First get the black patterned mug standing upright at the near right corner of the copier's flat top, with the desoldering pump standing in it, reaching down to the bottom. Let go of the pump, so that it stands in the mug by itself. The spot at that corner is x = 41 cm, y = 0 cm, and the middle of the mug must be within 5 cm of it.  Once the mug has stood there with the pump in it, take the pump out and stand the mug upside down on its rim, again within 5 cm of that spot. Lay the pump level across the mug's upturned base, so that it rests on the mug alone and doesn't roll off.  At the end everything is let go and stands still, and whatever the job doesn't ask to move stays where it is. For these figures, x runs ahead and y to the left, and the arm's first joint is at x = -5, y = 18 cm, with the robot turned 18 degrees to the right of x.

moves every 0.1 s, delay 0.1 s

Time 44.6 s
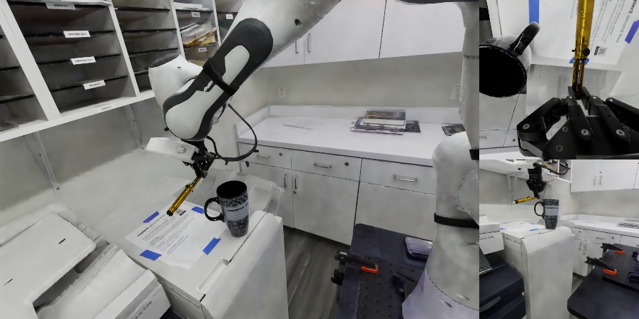C526 R459595410501597525410490543018e554488335

R477544505487505501490
R476544503487505501490
R479538503489504500490
R481534503490504500490
R483530501490504500490
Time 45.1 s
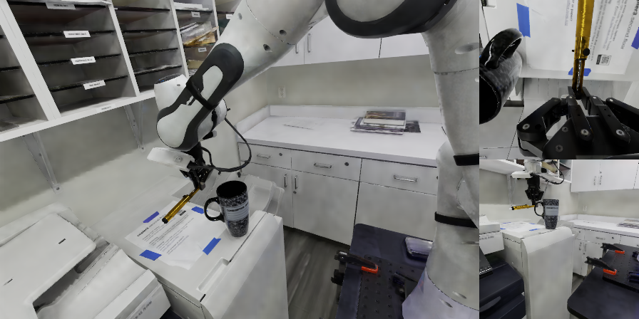C526 R454607412500599513413494548018e545494340

R485527500491503500490
R487524499491503499490
R489522498492503499490
R491517496493502499490
R491517496493502499490
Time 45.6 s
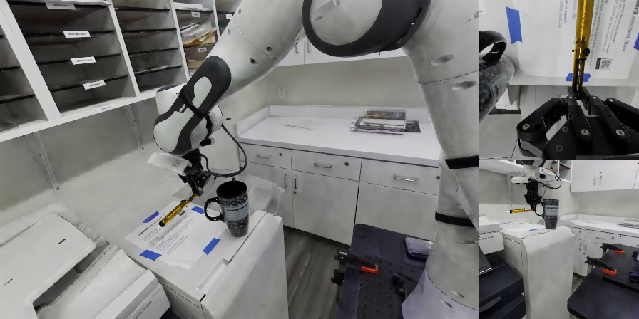C526 R451613413500600508414495551018e541498343

R492517495492502499490
R492518496492502499490
R492518496493502499490
R492517496493502499490
R493514495494502499490
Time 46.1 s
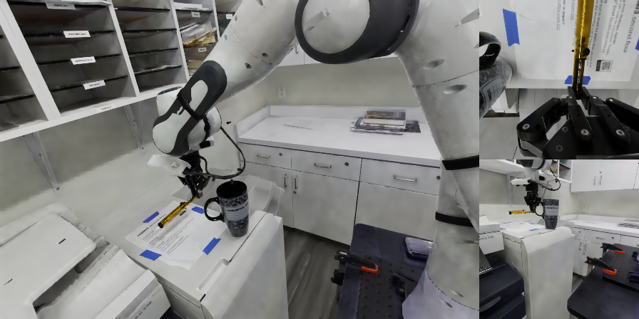C526 R450615413500600505415497552018e539500345

R494512495494501499490
R494511495494501499490
R495510494494501499490
R495510494494501499490
R496510496496501499490
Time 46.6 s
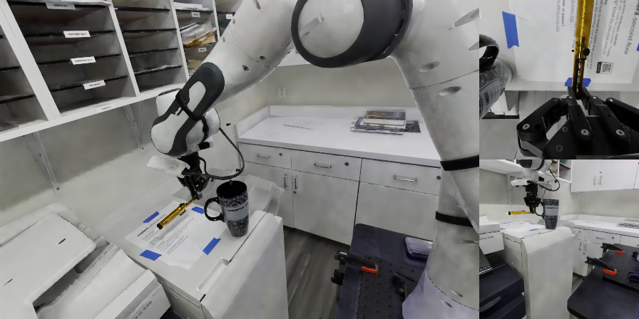C526 R450617413500600503415499553018e538501346

R497507499
R498504500
hold
hold
R501498499
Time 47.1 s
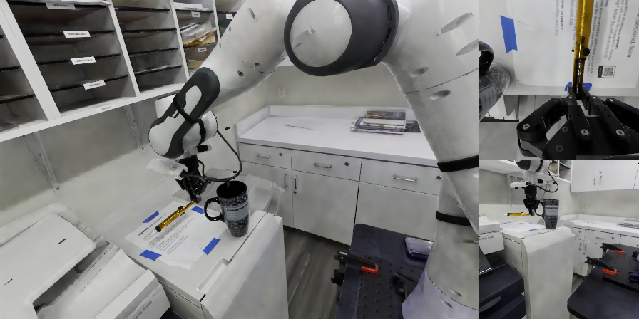C526 R448619412501600500415501553018e536503347

R501498499
R502499499
R502499499
R502499499
R502499499
R502499499
R502499499
R502499499
R502499499
R502499499
R502499499
R502499499
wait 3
